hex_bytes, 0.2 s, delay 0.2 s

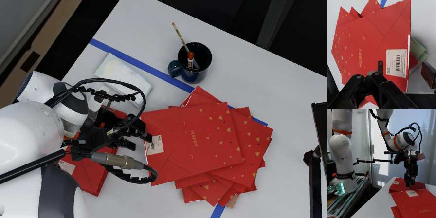R -59 1101 391, 72 68 -16, -69 71 -12, 61. Camera 1251, 0 91 40, 100 0 0

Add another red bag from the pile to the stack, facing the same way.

7EE7FF84980B8028024FF
